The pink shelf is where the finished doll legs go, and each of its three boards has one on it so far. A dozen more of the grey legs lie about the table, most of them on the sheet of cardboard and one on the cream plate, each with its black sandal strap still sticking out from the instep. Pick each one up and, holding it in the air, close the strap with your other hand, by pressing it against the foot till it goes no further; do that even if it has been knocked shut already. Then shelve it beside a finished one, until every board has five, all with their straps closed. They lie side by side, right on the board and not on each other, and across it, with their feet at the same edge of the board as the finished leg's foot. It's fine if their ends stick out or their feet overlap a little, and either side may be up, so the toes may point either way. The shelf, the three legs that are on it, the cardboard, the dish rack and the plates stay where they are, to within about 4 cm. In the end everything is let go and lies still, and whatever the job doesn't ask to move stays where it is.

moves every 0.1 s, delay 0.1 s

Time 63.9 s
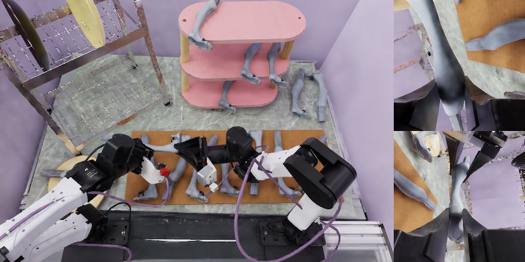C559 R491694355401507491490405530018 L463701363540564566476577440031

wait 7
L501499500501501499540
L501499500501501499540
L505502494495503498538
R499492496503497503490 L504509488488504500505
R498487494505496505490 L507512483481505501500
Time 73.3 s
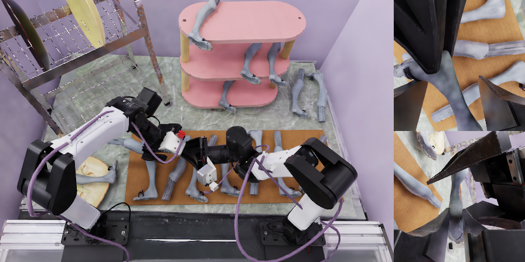C559 R492696355401510492488406533018 L487705358562577486461515409072

R499496501 L502501499
R499497501 L502501499
R500498501 L502501499
R500498501 L502500499
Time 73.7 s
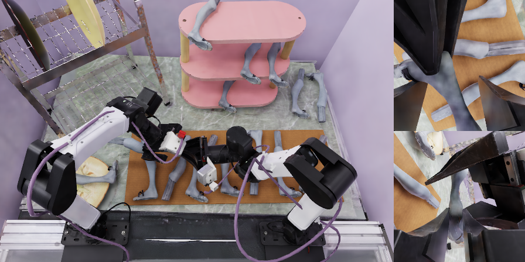C559 R492696355401509492489406532018 L487706358561578487461515409072

R500498501 L502500499
R499498500 L502500499
R501502501501501500490 L496491500
R503506502501502500490 L490481501
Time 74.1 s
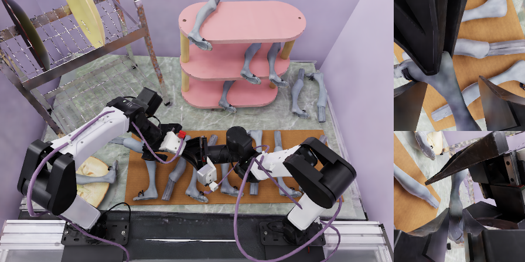C559 R492696356401509492489406532018 L487706358561578487461515409072

R511518506502506498490 L486475502
R519535508500510495490 L482472501
R522545506497510492490 L482477500
R533552509494515489490 L482481498498497501493
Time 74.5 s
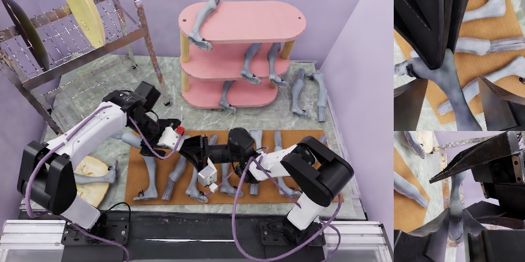C559 R492694356400504494494403524018 L486699360561578487460517410072

R541546513494519490490 L482484496498494503493
R543538514495520491490 L484485495498493503495
R542520515496521494490 L489488495499489504495
R539501516497520497490 L493491495499485505495
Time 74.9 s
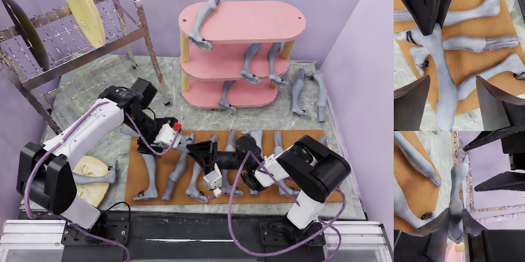C559 R501703360401510509493404525018 L484697359561578486461514409065

R539486517498521500490 L495495495499482506500
R538480516497520501490 L498501495499480506500
R537488514492519501490 L498507497499478506500
R536497513488518500490 L498509500500476506500
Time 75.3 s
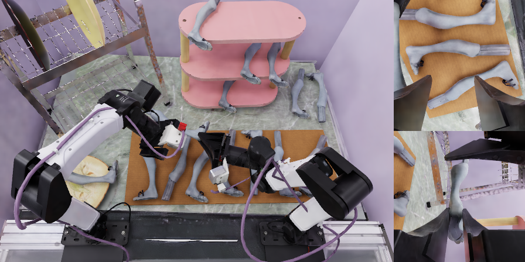C559 R510689365403499525505401514018 L486695355560579489470510405061

R529512510485515498490 L497506505501479504500
R528513511484516498490 L498505508502478503492
R529512512483517499490 L499506510503476502492
R532507514484519500490 L501507508503475501494
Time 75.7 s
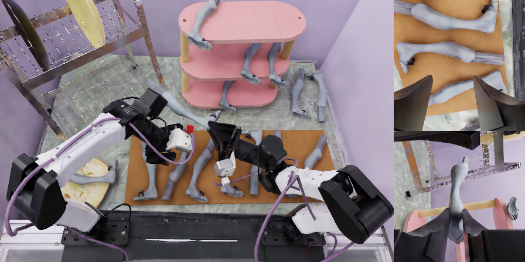C559 R516679368407491536513401511018 L489698352558581496484506401056

R534502518484522502490 L502508509503473500500
R534501523484524502490 L502507514504470499500
R529508523483521501490 L500505517505473499500
R529504529484524502490 L500506520505470498500
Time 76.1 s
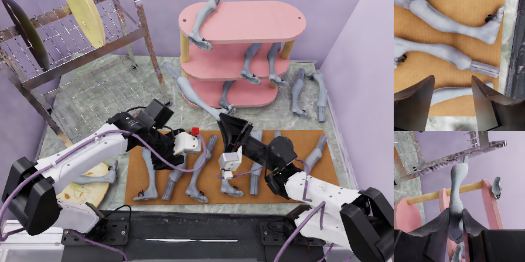C559 R524670370415486551522403509018 L492702350557582504502504400053

R531500532484526504490 L500507522506468497500
R526505527485522502490 L498504521506473498500
R525504528486524503490 L497504522506472497500
R524504530486525503490 L498503525507469496500
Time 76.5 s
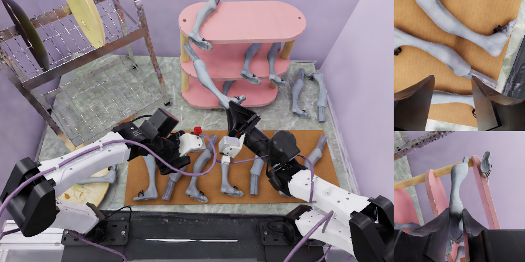C559 R530664377427484566529405509018 L494706351555582516522504402053

R522504536485527504490 L497508524507466495500
R520505539485527504490 L497509523507464495500
R517510541485527503490 L498506525508463493500
R516511540486527503490 L498503526509462492500
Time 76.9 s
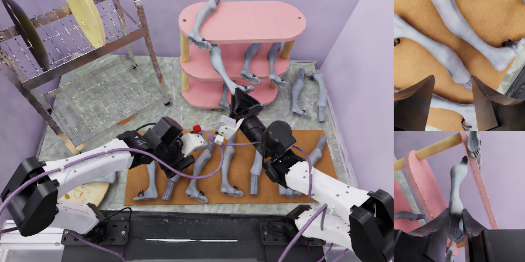C559 R534658387443484581536407507018 L495712352550582528544504410053

R513514540487526503490 L498503527510461492500
R511517539488526502490 L497504526510461491500
R509522539488525502490 L496505527510461491500
R507524538489525502490 L494507527510461491500
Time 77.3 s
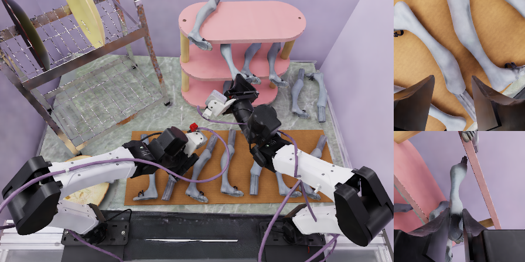C559 R535657399463487592540408503018 L497715353545578544566504425053

R506524534491524502490 L493506527510462491500
R507522528492522503490 L493503526511465492500
R507518522494519503490 L492500525510469492500
R508513513495514503490 L490497523510476494500
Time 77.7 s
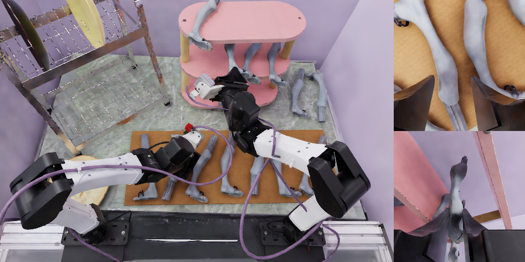C559 R534662410482492598541409500018 L498719355536574557583502445053

R507512510496512502490 L489497522509478495500
R506513508495510502490 L488497520509480496500
R503514509495509501490 L489498518508482497500
R502517509494508500490 L488498517508483497500
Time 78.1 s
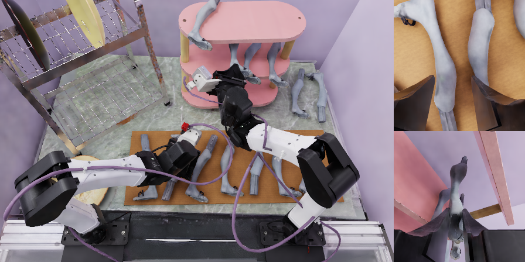C559 R535663414492492599543410496018 L499719356531571563590500456053

R502517508494508500490 L488499517508483498500
R502517507494507500490 L487499517508484498500
R502517507495507500490 L487500517508484498500
R502516505495506500490 L487498517508486498500
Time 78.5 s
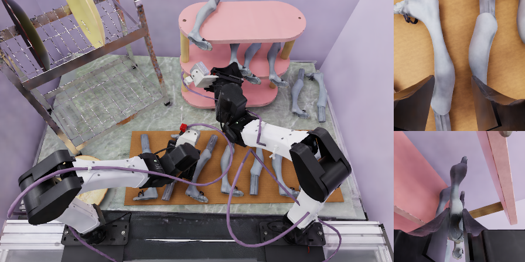C559 R535664417498492600544410494018 L499720357528569567593498463053

R502515502495505500490 L487496516507487499500
R502513500495503500490 L487496516507489500500
R502512499495502500490 L487495515507490500500
R502511499495502500490 L487495515507491501500
